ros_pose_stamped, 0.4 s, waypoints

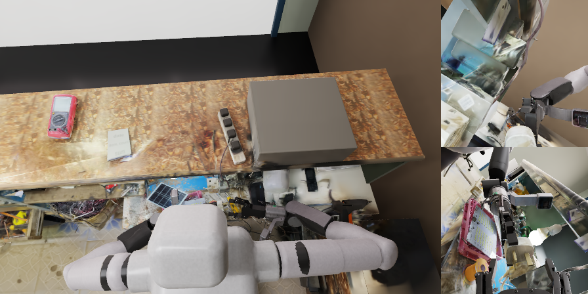R 211 -102 158, 21 97 -8, 53 -5 85, 70. L 212 -53 141, 16 -98 9, -84 -9 54, 47. Camera -4 -44 1218, 42 -2 -91, -7 -100 0
right_pose: {position: {x: 0.2110, y: -0.1019, z: 0.1582}, orientation: {x: -0.277, y: -0.679, z: -0.670, w: 0.116}}
right_gripper: {position: 0.0697}
left_pose: {position: {x: 0.2124, y: -0.0526, z: 0.1412}, orientation: {x: 0.615, y: -0.273, z: 0.406, w: 0.618}}
left_gripper: {position: 0.0471}

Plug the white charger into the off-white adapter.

right_pose: {position: {x: 0.2100, y: -0.1050, z: 0.1572}, orientation: {x: -0.277, y: -0.680, z: -0.669, w: 0.115}}
right_gripper: {position: 0.0700}
left_pose: {position: {x: 0.2430, y: 0.0243, z: 0.1403}, orientation: {x: 0.549, y: -0.417, z: 0.479, w: 0.543}}
left_gripper: {position: 0.0023}
